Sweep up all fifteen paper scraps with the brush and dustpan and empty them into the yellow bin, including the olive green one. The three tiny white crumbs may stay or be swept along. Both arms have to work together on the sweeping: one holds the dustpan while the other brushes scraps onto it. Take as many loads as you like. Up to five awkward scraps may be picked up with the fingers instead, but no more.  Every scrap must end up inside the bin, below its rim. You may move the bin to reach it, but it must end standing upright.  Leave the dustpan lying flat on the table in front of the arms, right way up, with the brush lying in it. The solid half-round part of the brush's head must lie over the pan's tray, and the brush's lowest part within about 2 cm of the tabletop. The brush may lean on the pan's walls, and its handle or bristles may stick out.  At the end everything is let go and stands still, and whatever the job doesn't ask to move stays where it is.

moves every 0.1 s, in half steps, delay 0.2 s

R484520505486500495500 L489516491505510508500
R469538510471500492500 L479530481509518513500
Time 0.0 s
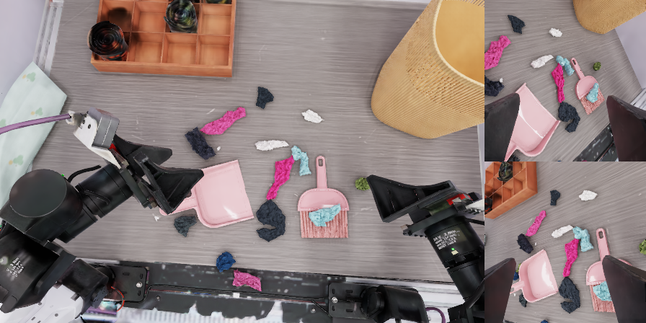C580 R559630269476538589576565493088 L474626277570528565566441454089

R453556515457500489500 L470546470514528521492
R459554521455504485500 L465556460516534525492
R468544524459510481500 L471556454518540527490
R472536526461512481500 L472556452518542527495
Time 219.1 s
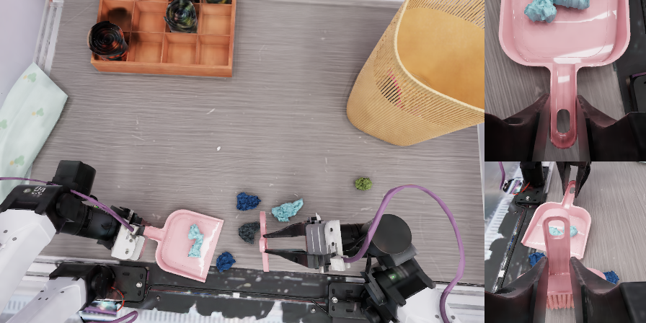C580 R508651241400508495495504600022 L447677244571567478472499404025

R497498510508506503490 L500504506
R491500513502510502490 L501504508
R483498511502516502490 L500504506
R474496508502518502490 L500504506
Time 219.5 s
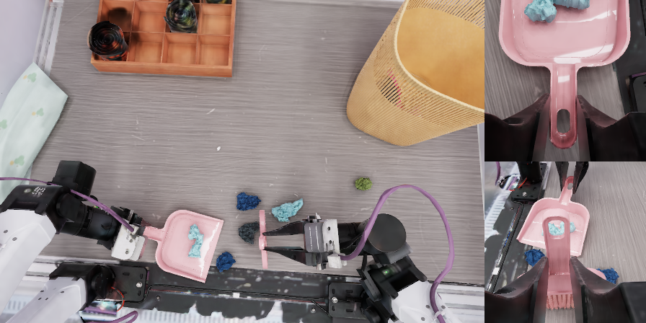C580 R508651242400507496496500600022 L447677244571567478472499404025

R470496504500520502490 L500504506
R470494506502520502490 L500502506
R471490510502520504490 L500502506
R473488510504520504490 L500500506
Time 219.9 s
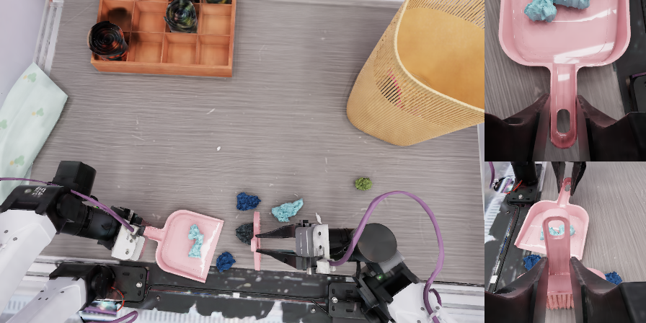C580 R503652240400507500501501600022 L447677244571567478472499404025

R473488510502520504490 L500500506
R473490508502520504490 L500500504
R471492510502520504490
R471490512502522504490
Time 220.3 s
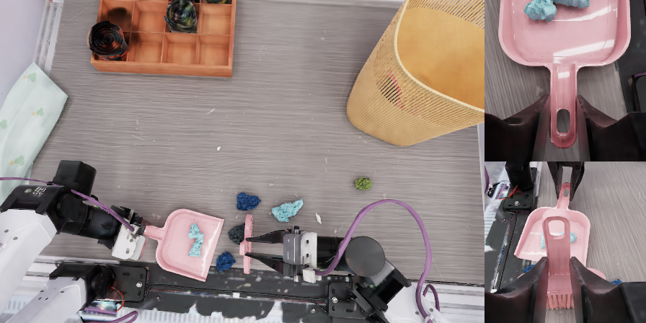C580 R498652239400507506506500600022 L447677245571567479472500404025

R471488512502522506490
R471486512502522506490
R469486514502520506490
R469486514502520504490
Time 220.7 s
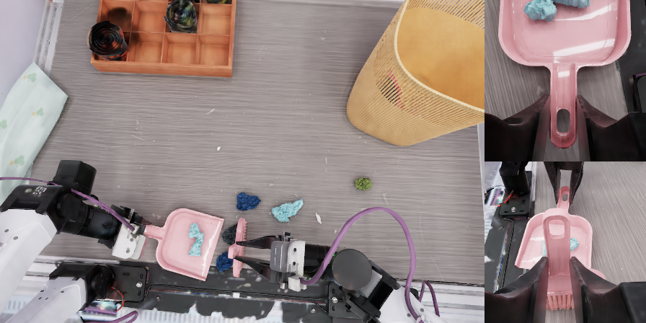C580 R493652237401507511511500599022 L447678245571567479472500404025

R467484512502520504490
R463484511500520504490
R459482509500518504490
R456482507500518504490
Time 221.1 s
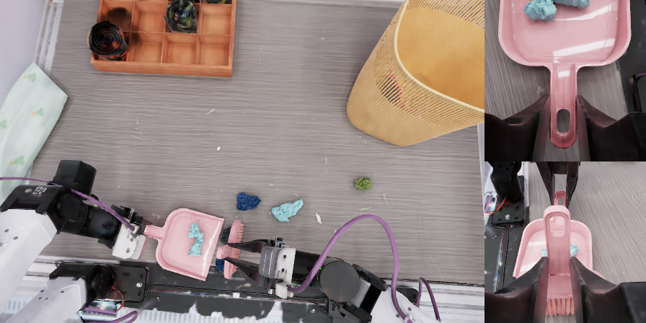C580 R489653237402506519519499598022 L447678245571567479472500404025

R458482505500514504490
R460480503500512504490
R462476503500510504490
R464474499500506504490
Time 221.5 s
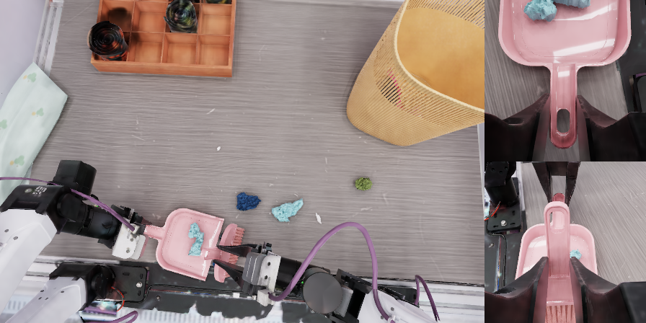C580 R484654236403508524524499597022 L447678245571568479472500404025

R466472500500504506490
R466468504501500508490
R463464509501500508490
R457462511501500510490
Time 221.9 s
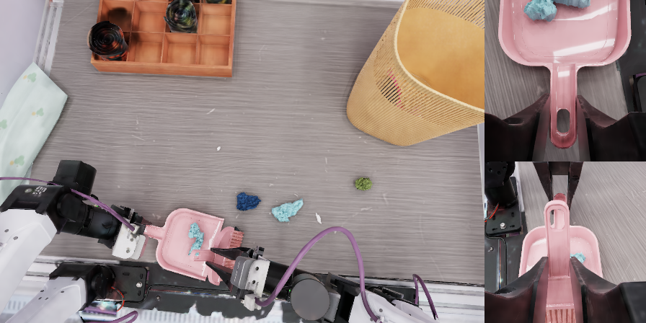C580 R481655235404510526526499597022 L447678245571568479472500404025

R451462512501500510490
R449460512501498510490
R455460511501498508490
R463460509500498506490
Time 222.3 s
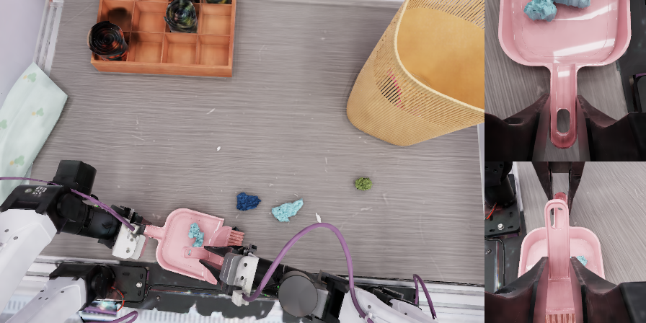C580 R477657236404513526526499597022 L447678245571568479472500404025

R474450506500500502490
R482442503498500498490
R488420501500500504490
R492406503503500510490
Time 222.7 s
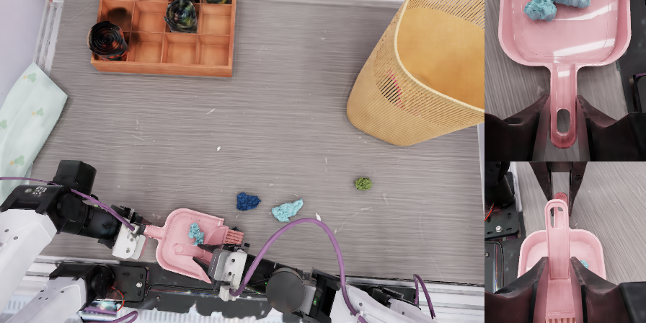C580 R475656236405517525526500597022 L447678245571568479472500404025

R494410502505500514490
R492434503503500510490
R492442503503500510490
R490440503503500512490
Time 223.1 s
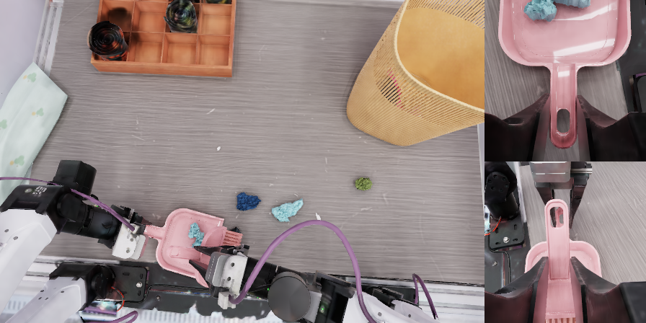C580 R475647236404514525525500597022 L447678245571568479472500404025

R490432503505500514490
R488424503505500516490
R488424505505500516490
R490428505505500516490
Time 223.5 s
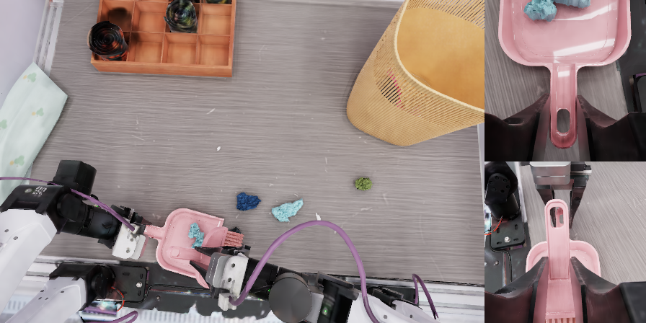C580 R475646236404514525525500597022 L447678245571568479472500404025

R492432505505500516490
R492434503505500514490
R490438505505500514490
R490440505505500514490
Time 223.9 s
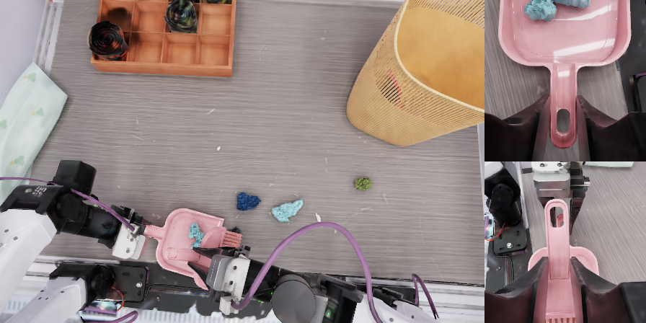C580 R475643236404512525525500597022 L447678245571568479472500404025

R490446505503500514490
R490448505503500512490
R490448505503500512490
R490448505505500512490
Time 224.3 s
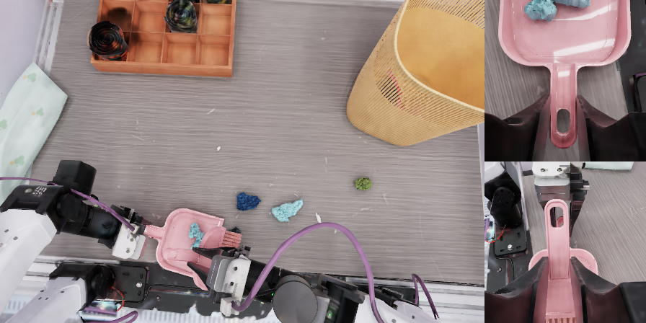C580 R475642236404512525525500597022 L447678245571568479472500404025

R492450505505500512490
R496468502503500508490
R500488502
hold
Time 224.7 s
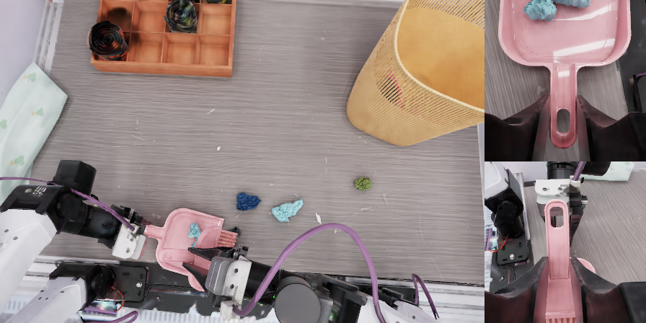C580 R474635237404506525525500597022 L447677245571568479472500404025

R500504502
R500504502
hold
hold
hold
R500504498
R500504498
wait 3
R527502514500506500490 L500498500
R554502528500510500490
R577502537500514500490
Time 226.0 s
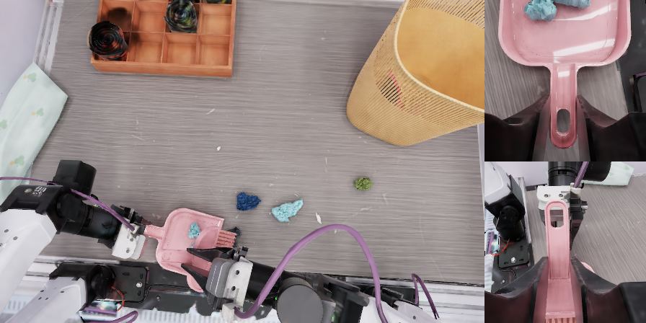C580 R474635236403506525525500597022 L447677245571568479472500404025

R591512538500514498490
R591528532498512494490
R586540528495510488490
R584546528495510486490
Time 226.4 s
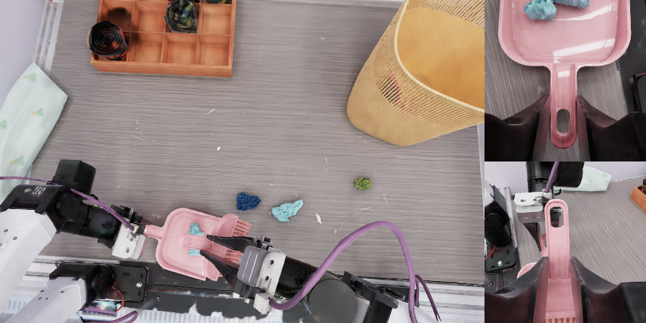C580 R486629244406500534534499594022 L447677245571568479472500404025

R584544526495508488490
R582546524493508488490
R582550524493508486490
R580550522493506486490
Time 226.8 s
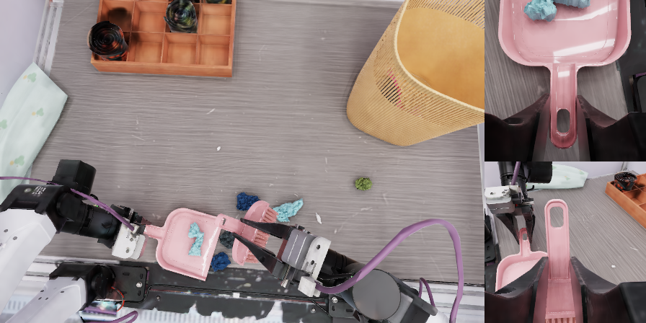C580 R500629251410500543543499590022 L447677245571568479472500404025

R572550519491504487490
R572552519491502489490
R570550519491502489490
R555550512491498489490
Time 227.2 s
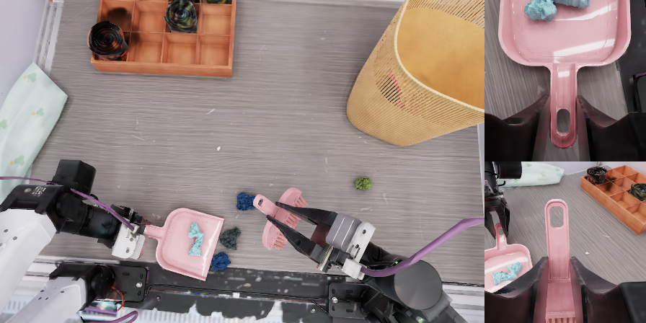C580 R513628257414500551551498586022 L447677245571568479472500404025

R557548512491500491490
R557544512493498492490
R547540507493498492490
R553538512493500492490
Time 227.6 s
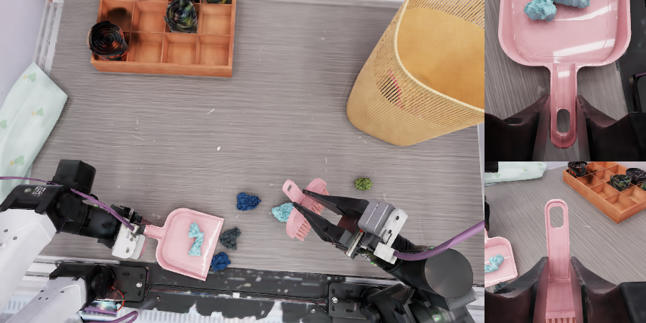C580 R524629263417502556556498583022 L447677245571568479472500404025

R549538509494496494490
R551534512494498494490
R547532515494500496490
R531526508496496496490
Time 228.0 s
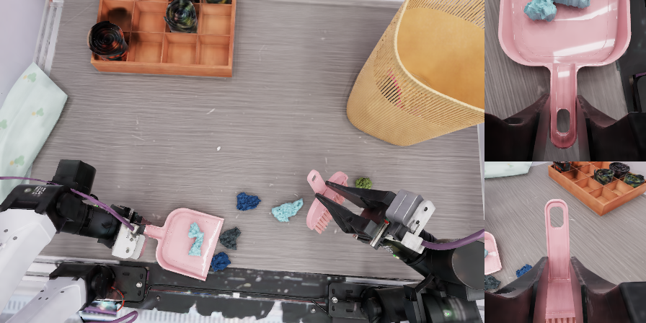C580 R535630267421504562562498579022 L447677245571568479472500404025

R525518506498494498490
R523512506
R519508507502496498490
R514506505
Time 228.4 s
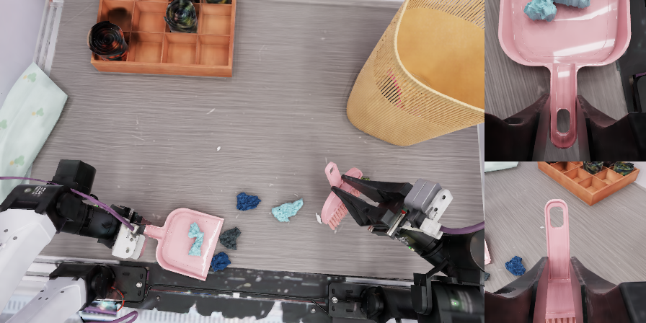C580 R540633269422506562562501578022 L447677245571568479472500404025

R512502505506498496490
R515500507506500496490
R515500509
R513500507
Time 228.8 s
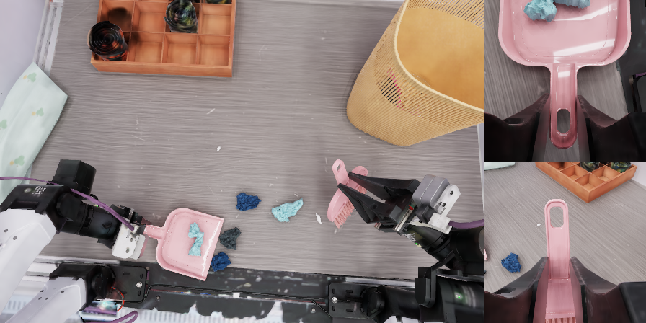C580 R543634270422506562562501578022 L447677245571568479472500404025

R508500505
R504500502
hold
hold
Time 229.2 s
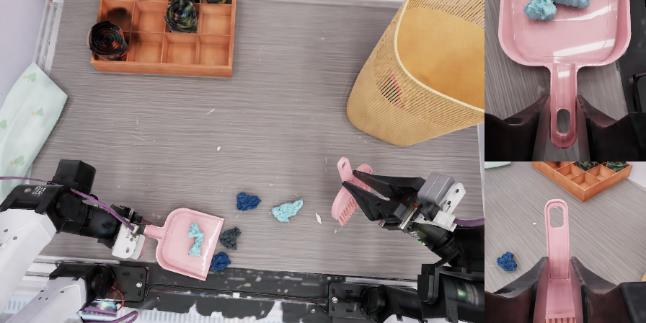C580 R545634271422506563563501578022 L447677245571568479472500404025

hold
hold
hold
hold
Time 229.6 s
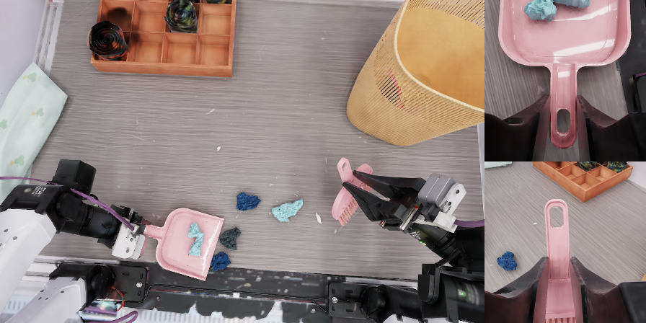C580 R545633271422506562562499578022 L447677245571568479472500404025

hold
hold
hold
R500514504488510495490 L490484501500498502490
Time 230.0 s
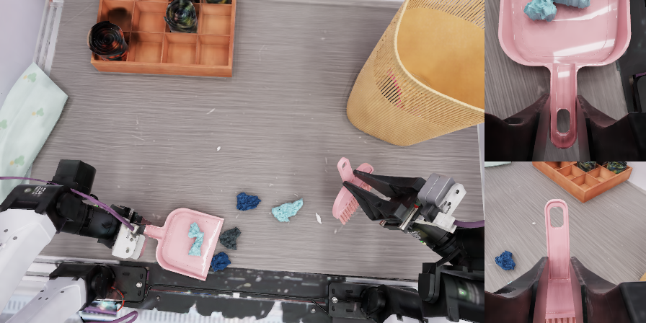C580 R545634271422506562562498578022 L447677245571568479472500404025

R503528508475518488490 L480470501500496502490
R505542512465528482490 L481444513500492498490
R507558512456532479490 L484428523497488490490
R513574511450536478490 L497442544495484492490
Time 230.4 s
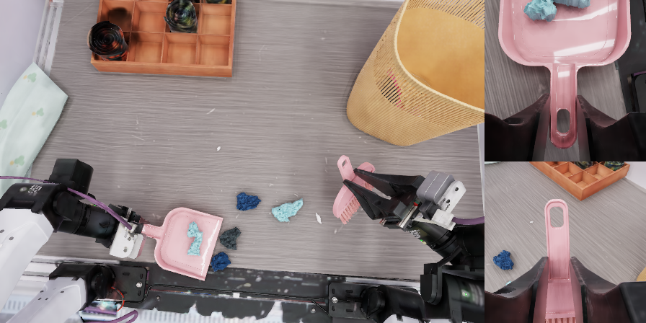C580 R544633272425511565565499576022 L446674247571568482474501403025

R519578511448538478490 L508462560493478492490
R521568507459534481490 L516482551494480494490
R520564505460534479490 L521492567496474494490
R520558503462534479490 L522494585500470496490
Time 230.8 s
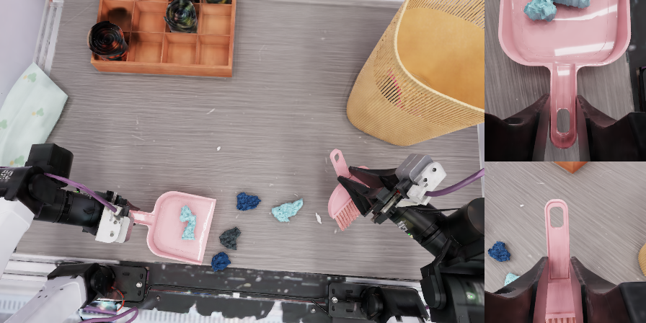C580 R544640274435531569574506567022 L444667254573567486482499402025

R516544503467528482490 L520494585502472496490
R518544505465532482490 L517494565504480494490
R520552505461536481490 L513494541506486494490
R516556503456538479490 L512494525503492492490
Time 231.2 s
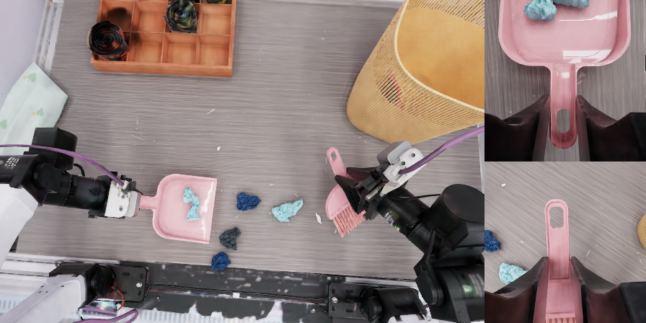C580 R545646275446546571582507557022 L446667263572569493492498400025

R516556505456540477490 L511494519505494492490
R522556502456542477490 L511494517505496492490
R524556500456544475490 L511494517505498492490
R524554498458544475490 L511494513506498494490
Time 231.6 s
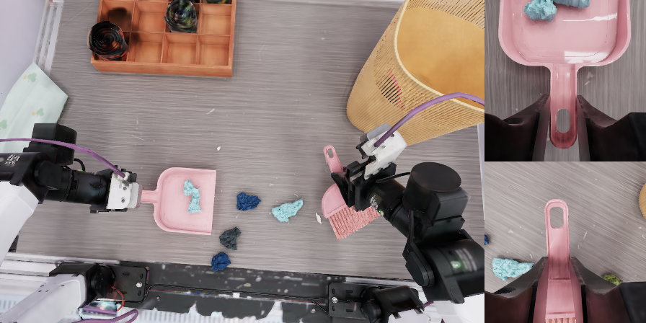C580 R545654277461565565589509545022 L446667264573568495495498400025

R522556498458544475490 L509496509
R524572494458542475490 L504498506
R524584492460540475490
R521594488473532482490
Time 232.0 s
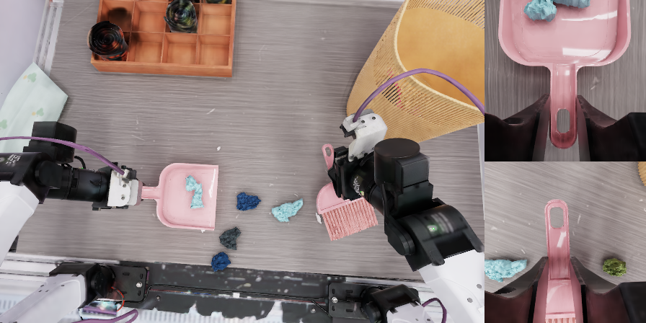C580 R546661280478581555595506529022 L447666266575566497496500400025

R517598485483522487490
R515572487495516492490
R511574485498510494490
R509572487498508494490
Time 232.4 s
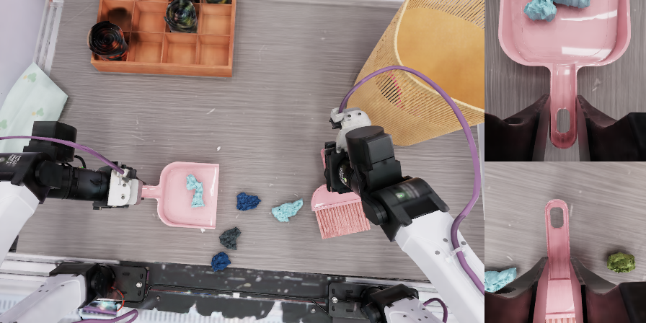C580 R548674279489588547598502519022 L447666266575566497496500400025

R507560489500506496490
R507554485498506496490
R507546485500506496490
R507536485500506496490
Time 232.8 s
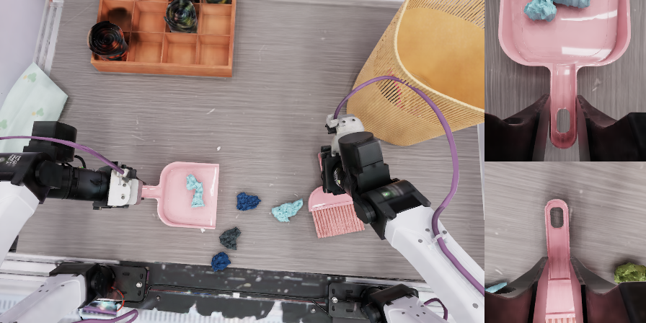C580 R548681280490588547598502518022 L447666266575566497496500400025

R509532481496506494490
R511524479496506494528
R511520479496506494528
R510520477496506494526
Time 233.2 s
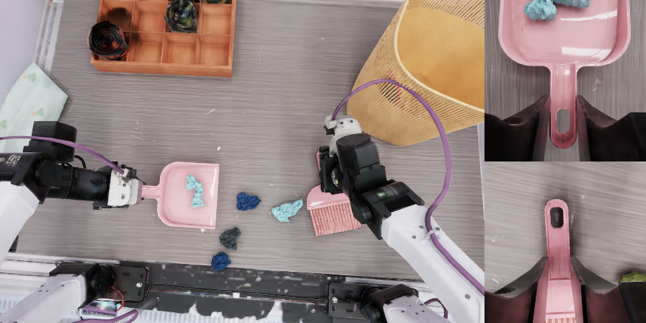C580 R548683281489587548598502518022 L447666266575566497496500400025

R510520475494506494500
R510518475494506494500
R509512481496504496500
R505506490
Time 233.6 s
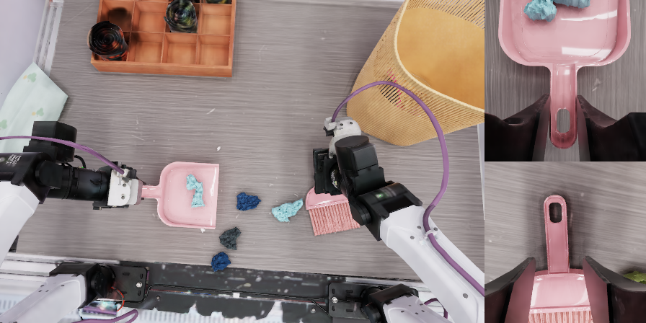C580 R548685279491588548599501517048 L447666266575566497496500400025

R504502494
hold
R500488498494500500500
R500478498492500499500
